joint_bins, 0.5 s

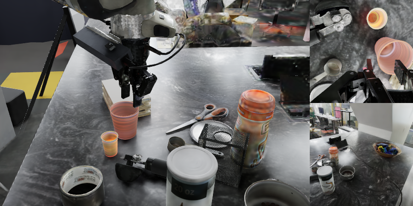R joints 14 0 20 -123 7 125 0, 439 324 134, -4 10 -99, -49 86 11, 40. Camera 353 -280 494, 20 83 -52, 97 -23 0

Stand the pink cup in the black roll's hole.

130 128 126 128 128 128 128 113
